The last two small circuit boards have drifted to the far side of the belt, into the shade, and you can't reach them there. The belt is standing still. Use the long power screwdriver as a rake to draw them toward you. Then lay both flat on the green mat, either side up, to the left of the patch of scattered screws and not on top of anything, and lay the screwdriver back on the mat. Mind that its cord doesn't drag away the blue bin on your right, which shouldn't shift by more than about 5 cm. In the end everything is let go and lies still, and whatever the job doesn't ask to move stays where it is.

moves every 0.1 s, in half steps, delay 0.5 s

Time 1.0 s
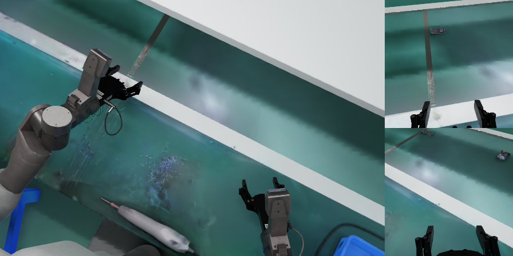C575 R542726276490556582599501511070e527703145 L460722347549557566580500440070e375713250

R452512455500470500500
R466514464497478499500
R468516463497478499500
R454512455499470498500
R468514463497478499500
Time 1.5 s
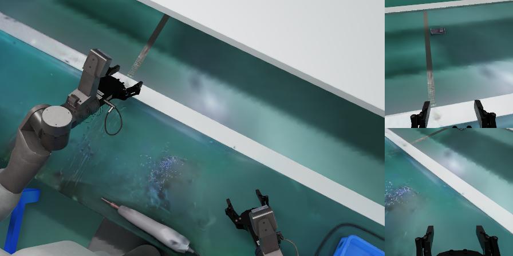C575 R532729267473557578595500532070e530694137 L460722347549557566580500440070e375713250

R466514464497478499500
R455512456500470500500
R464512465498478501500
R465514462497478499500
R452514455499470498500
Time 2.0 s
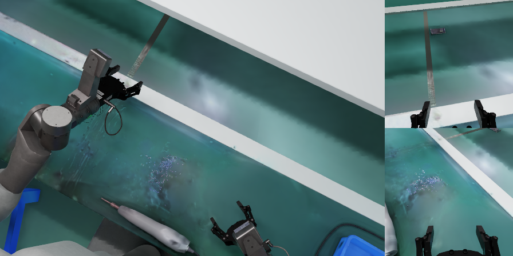C575 R521731257456557570584500554070e534687132 L460722347549557566580500440070e375713250

R462512464498476501500
R469510469498480501500
R469510469500480500500
R469510469500482500500
R475508475498484501500
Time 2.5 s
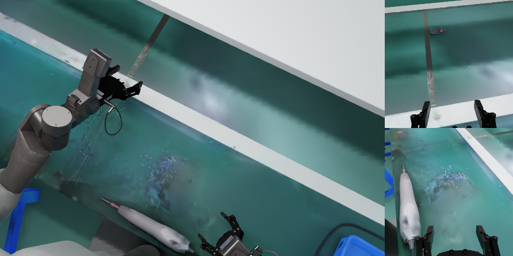C575 R511733248442557558571499571070e537682131 L460722347549557566580500440070e375713250

R484506484497490499500
R490504490499492498500
R487504489500492500500
R486504487500492500500
R489504488500492500500e518488504
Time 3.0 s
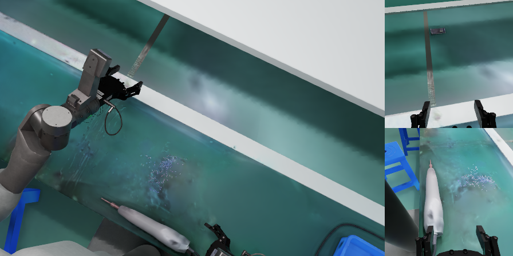C575 R503735241432557547557500582070e540680131 L460722347549557566580500440070e375713250

R489502488500492500500e519486505
R488504486500492500500
R490504490
R494504494
R498502497
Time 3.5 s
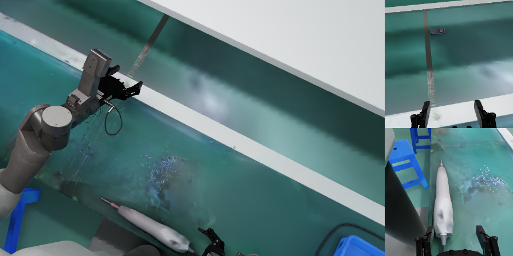C575 R500736238430557542551500586070e542679131 L460722347549557566580500440070e375713250

hold
hold
R496504500
R490508503
R491508505
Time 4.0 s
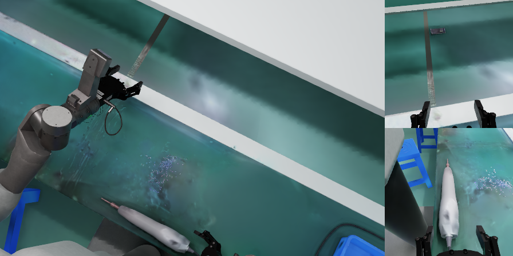C575 R498736236428557540548500588070e544677132 L460722347549557566580500440070e375713250

R491506505
R490508506
R490506506
R492506507
R492508507
R492508507
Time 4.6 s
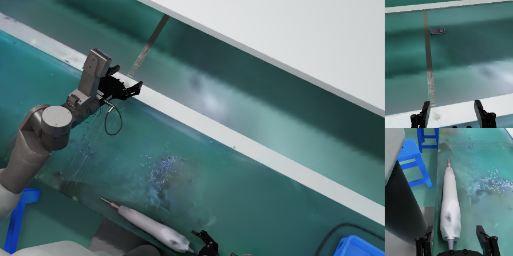C575 R497738236428557539547500588070e545678132 L460722347549557566580500440070e375713250

R490506508
R490508508
R491506505
R491506505
R490508508
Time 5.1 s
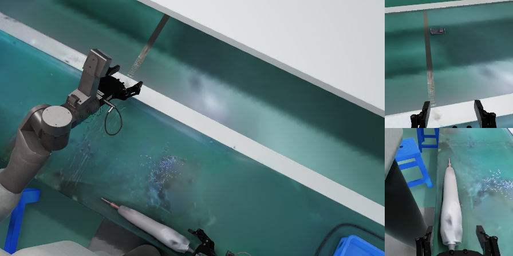C575 R494740237428557539547500588070e545680133 L460722347549557566580500440070e375713250

R490506508
R490506508
R490508508500500500500
R492506507
R492506507
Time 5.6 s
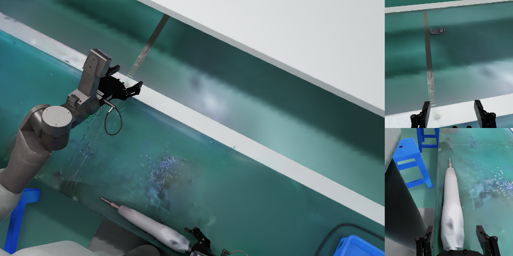C575 R492741238428557539547500588070e544682134 L460722347549557566580500440070e375713250

R490508508
R490508506
R490506508
R490508508
R492506507
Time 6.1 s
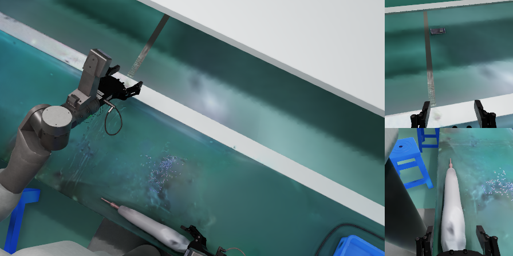C575 R490743239428557539547500588070e543684136 L460722347549557566580500440070e375713250

R492508507
R492510507
R494508506
R497508504
R497512504
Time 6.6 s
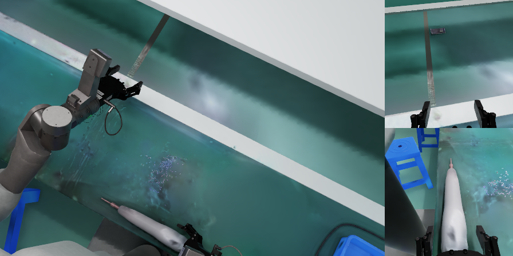C575 R487745240428557539547500588070e542686137 L460722347549557566580500440070e375713250

R497514504
R499514503
R499508503500500500460
R499504503500500500460
R499500503500500500460
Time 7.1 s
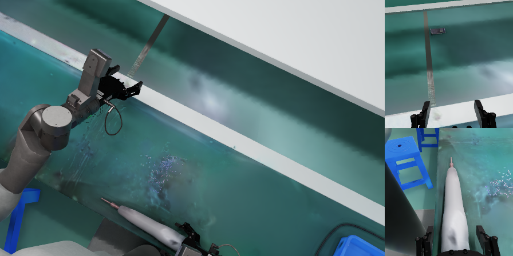C575 R486748241428557539547500588070e542688137 L460722347549557566580500440070e375713250

R501500502500500500460
R501500502500500500460
R501500502500500500460
hold
hold
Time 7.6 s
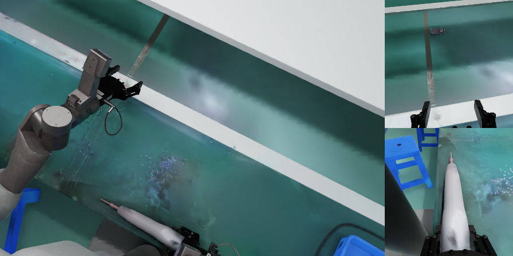C575 R485750241428557539547500588044e541689138 L460722347549557566580500440070e375713250

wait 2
R500478504 L486506519498502501500
R502454508 L471510539498504501500
R505446534503506501490 L456510557499504503500
R510456556503512501490 L456512557500506504500e448458547
R513462564503512501490 L458510553500504504500e450456546
R510466568503514501490 L459510550498504505500
R510470572504518503490 L463512548497506504500
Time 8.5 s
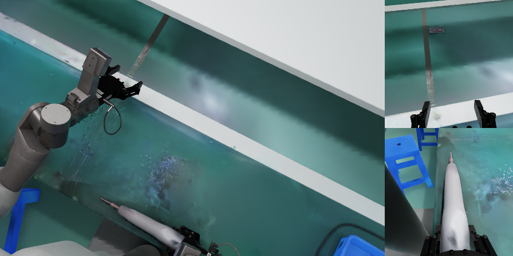C575 R486749241428558538547501588044e541689138 L460723347550558564580499439070e374712251

R511470578505518502490 L460510552499504503500
R507480549504510500490 L473506533
R508484551504512500490 L475506532499502503500
R510488563501520502490 L471508539499506503500e478464530
R514484579503524501490 L458510553500504504500e478460535
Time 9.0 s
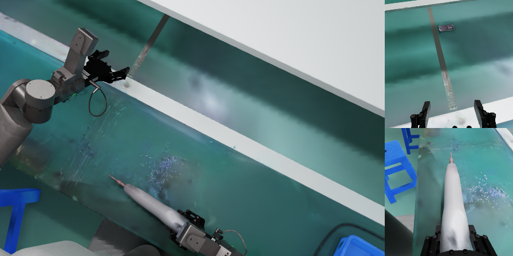C575 R489740254433559546557501582044e541694143 L450727360552560560576499435070e363703261

R506486552503514501490 L473506533
R505486550504512503490 L475506532499504503500
R512488562503518501490 L473508538498506501500
R516484578504524500490 L458512553497504504500
R506484552505514502490 L475506532
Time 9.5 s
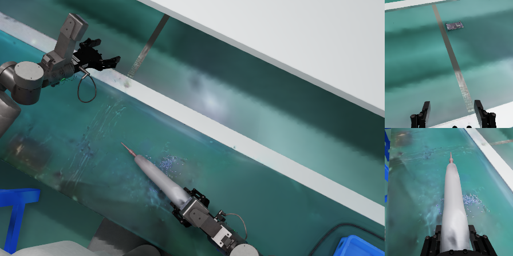C575 R492738267440559555568501573044e538702150 L444729369554561558574499432070e358696267

R505486550504512503490 L480502525
R512490562500518500490 L485504522500504500500
R514484579502522499490 L477506529
R504482553504512500490 L482502521
R506486552503512501490 L494500510
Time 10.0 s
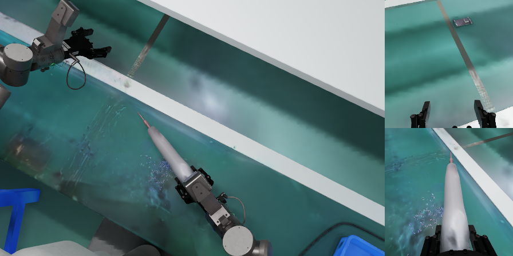C575 R496737283451558565580500560044e532709161 L436731379555564554571500429070e356690273

R513492564500518500490
R514486579502520499490
R505484550503510501490
R506488552502510499490
R513494564501514497490
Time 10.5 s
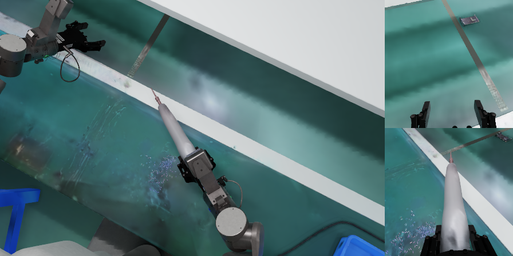C575 R499736297461559571588500548044e527714171 L432733383555564553570500428070e356688276

R513488577501516497490
R506488552502508499490
R507488553502508499490
R513494564499512498490
R513492577498514497490
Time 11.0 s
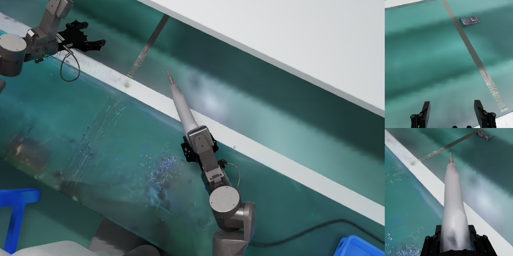C575 R502737311473561575594499535044e521717183 L432732384555564553570500428070e356688276

R506488552499508498490e505490550
R507490553499506498490e510486551
R515496565497508495490
R518496577497510495490
R507490553501506497490
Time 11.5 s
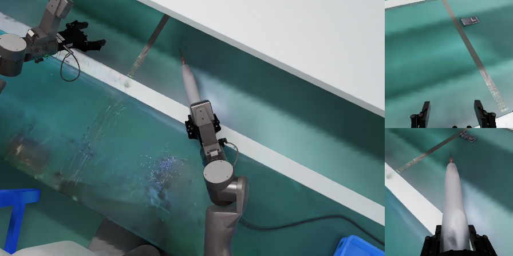C575 R506737325483563576597498524044e517717198 L432732384555564553570500428070e356688276

R509490552501506497490
R515496565498510497490e507468562
R519492579497512495490e509456578
R511486553500506496490
R508486551499504498490
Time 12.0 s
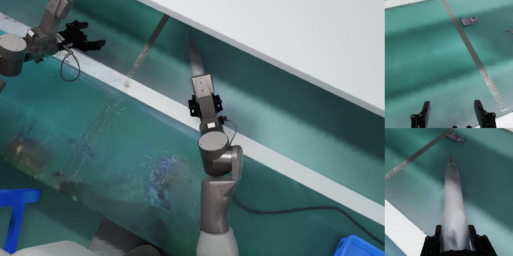C575 R508739338490567574598496517044e516713211 L432732384555564553570500428070e356688276

R510494554499506498490
R510490556499508498490
R507488546499506498490e512460546
R507488537e519464538
R513488532502502495490
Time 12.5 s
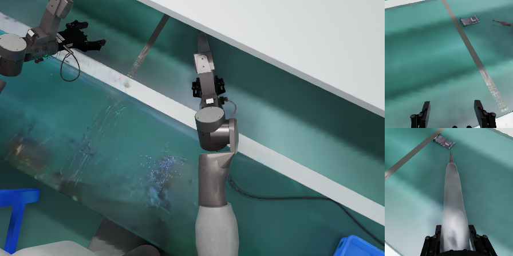C575 R512740351498569572599493510044e515707224 L432732384555564553570500428070e356688276

R513490527
R500490525502502499490
R504488523
R503488521501502497490
R503488521
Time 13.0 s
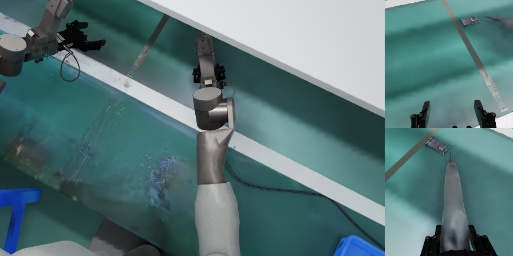C575 R514741362503572570600491505044e516698236 L432732384555564553570500428070e356688276

R503486521
R503486514
R500488509
R499490507
R498490505
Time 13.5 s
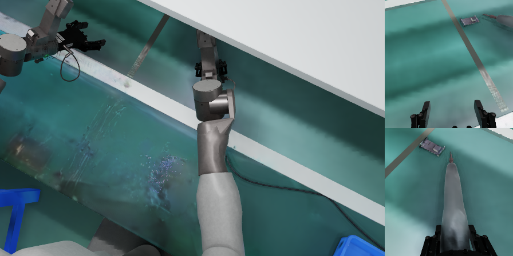C575 R515742366505573568600491503044e517693240 L432732384555564553570500428070e356688276

R498488505
R498488505
R500494504
R502494503
R501496502
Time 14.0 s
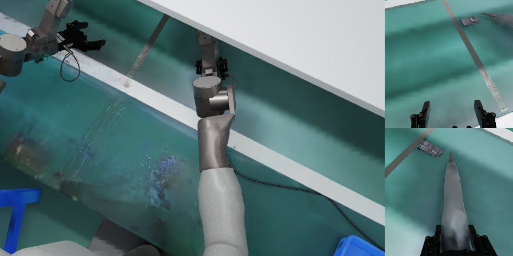C575 R515742367506573568599490503044e518690242 L432732384555564553570500428070e356688276

hold
hold
hold
R484500500500504512490
R469498501499508523490
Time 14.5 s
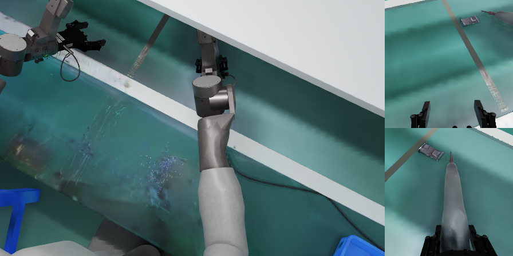C575 R515740368506572569599490503044e518690242 L432732384555564553570500428070e356688276

R458498503499508528490
R455496505500510532490
R452498504501510534490
R452498504501510534490
R454502503501510534490
R456506504501510534490
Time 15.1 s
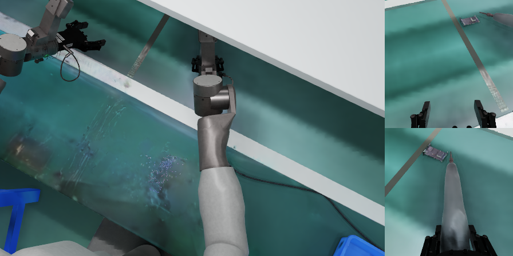C575 R511740368499572569600502499044e518689242 L432732384555564553570500428070e356688276

R457506505500508537490
R459508504499508535490
R463506507501510534490
R463508507501510534490
R471516505501508527490
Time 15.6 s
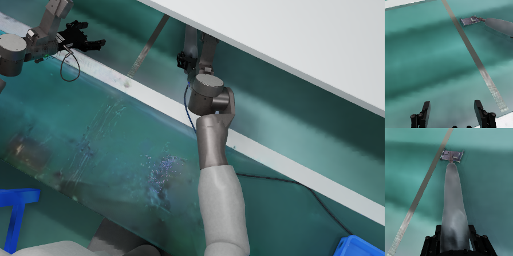C575 R498739369483569570594533490044e518688243 L432732384555564553570500428070e356688276

R480520502501504518490
R490526499499502507490
R497530499
R513520495500498491490
R528508489500494484490
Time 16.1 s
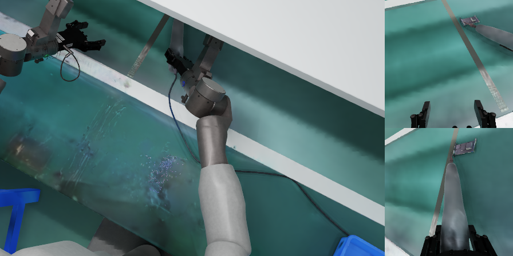C575 R488740371468560573577561483044e518687244 L432732384555564553570500428070e356688276

R536504482498494476490
R534504479498494471490
R527504478499492469490
R529506477499490469490
R530504479499490469490e532490496
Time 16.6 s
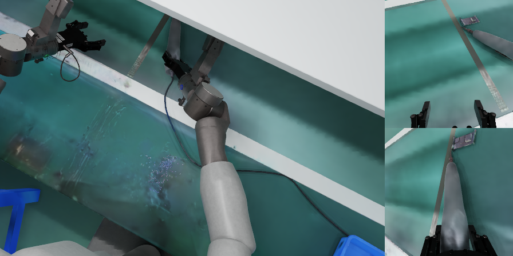C575 R486745371466559573574565482044e519685245 L432732384555564553570500428070e356688276

R532502480499492469490e531486499
R529500486499494473490
R522500490498494480490
R512492493500492479490
R506484494500492475490
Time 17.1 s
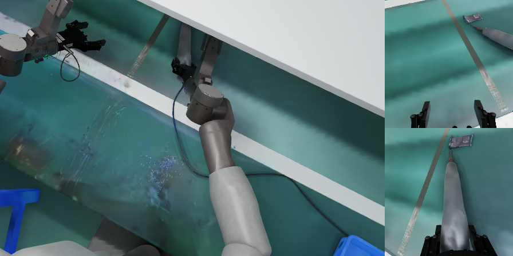C575 R495745366479567571590542487044e527686242 L432732384555564553570500428070e356688276

R506470499501488472490
R513462502500486468490
R532474512503486469490
R549492518503486473490
R566504520502484471490
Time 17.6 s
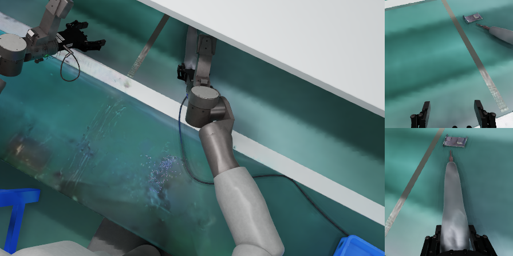C575 R500745363490572569598521493044e532683242 L432732384555564553570500428070e356688276

R577502524504484466490
R581500526505484463490
R574500525504484466490
R548500517502490478490
R538498515502492483490
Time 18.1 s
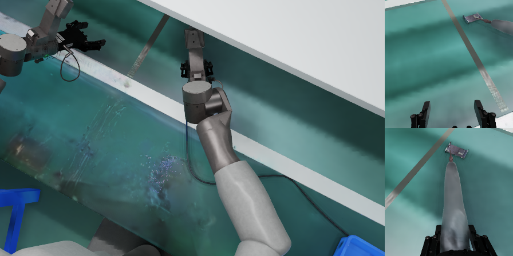C575 R505740365498572569600496507044e534677245 L432732384555564553570500428070e356688276

R536500515504490482490
R540500514503492480490
R534500511501492486490
R521498509501496490490
R520498507502498492490
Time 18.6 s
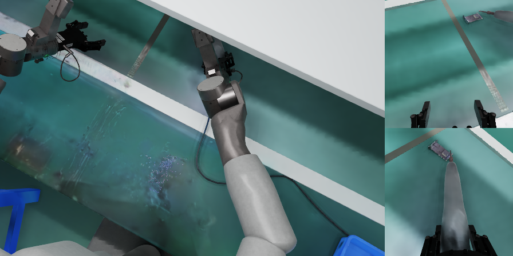C575 R520741369506570571594472519044e534672247 L432732384555564553570500428070e356688276

R517498506502496492490
R519498505500496491490
R520498507500498491490
R520498507502498492490
R517498506502496492490
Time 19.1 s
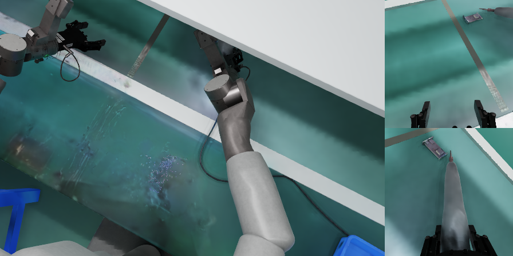C575 R527741372509568573589461525044e533670248 L432732384555564553570500428070e356688276

R514500504
R510498501
R504498503
R505498502
R507500501
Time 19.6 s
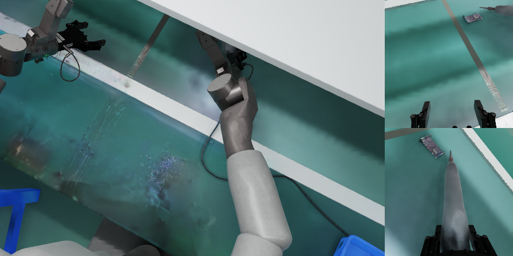C575 R530741373511567574585456528044e532669249 L432732384555564553570500428070e356688276

R504500500
R504500500
hold
hold
R496504493501506511490
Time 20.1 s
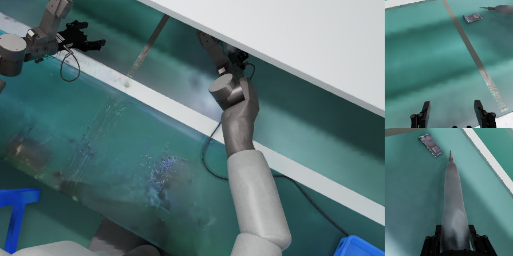C575 R531741374511567574584455528044e532669249 L432732384555564553570500428070e356688276

R489508488503510519490
R479518479504514528490
R475522475505516534490
R474522473504516537490
R475520475504516537490
R473520476504518537490
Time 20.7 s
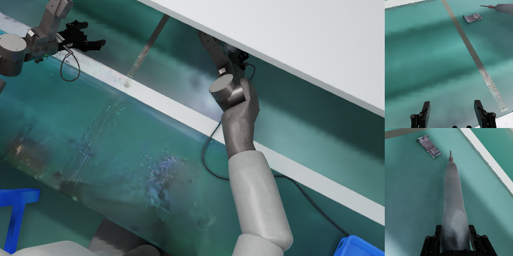C575 R531740373511566575587457526044e533670248 L432732384555564553570500428070e356688276

R472520474505518534490
R477522479504512528490
R481524483504508520490
R490524487504504511490
R493526488504502507490
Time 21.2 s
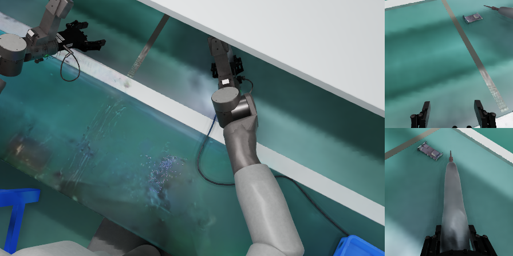C575 R526744368503564577598482511044e539676243 L432732384555564553570500428070e356688276

R496516493
R495508496
R497502499500498500514
R497500499500498500513
R497500499500500500511
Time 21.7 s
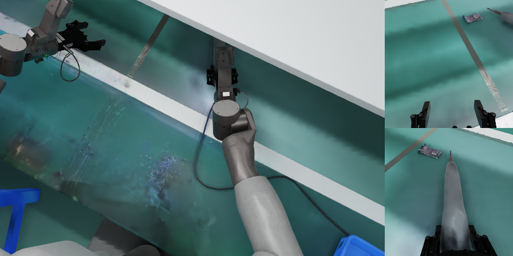C575 R522749364499561579600499502044e541683238 L432732384555564553570500428070e356688276

R498504497
R498506497
R498506497
R499504498
hold
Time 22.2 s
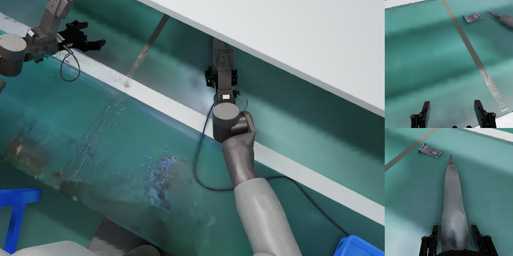C575 R522750364499560580600499502054e541684237 L432732384555564553570500428070e356688276

hold
R498500497508500502500
R498500492517500502500
R503506485523500501500
R501508481527500499500
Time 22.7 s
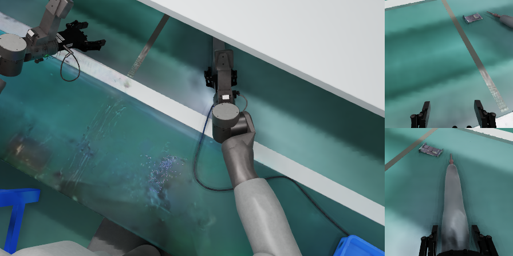C575 R522750364499560580600500502055e541684237 L432732384555564553570500428070e356688276

R501512481522500499500e500536468
R497514483515500498500e495530475
R501510490507500501500
R503506496
R503502498500500500460
R502502499500500500460
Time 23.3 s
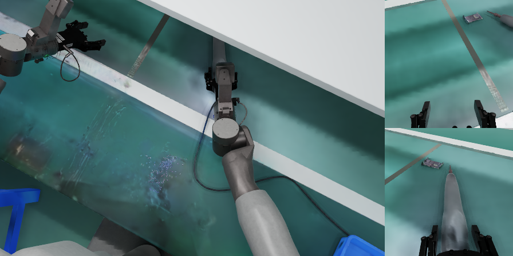C575 R522749362498544590600500502055e543689232 L432732384555564553570500428070e356688276

R502502499500500500460
R500502500500500500460
R500502500500500500460
R500502500499500498460
hold
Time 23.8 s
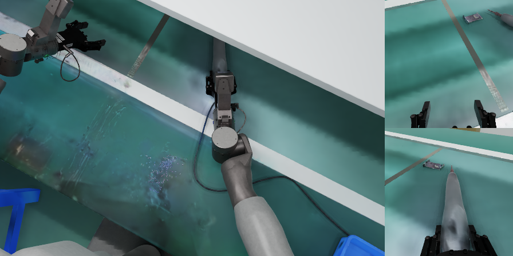C575 R522750361498539592600500502043e542692229 L432732384555564553570500428070e356688276

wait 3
R496486505493502499490
R491470509486502499490
R485454515484502500490
R484440520487502501490
R484436525489502501490
R485436527491502500490
R490454519
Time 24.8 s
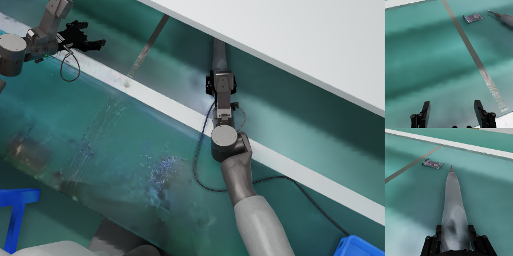C575 R522750361499543590600500501043e542691230 L432732384555564553570500428070e356688276

R493470513
R498484508
R499486507
R499486507
R498486508
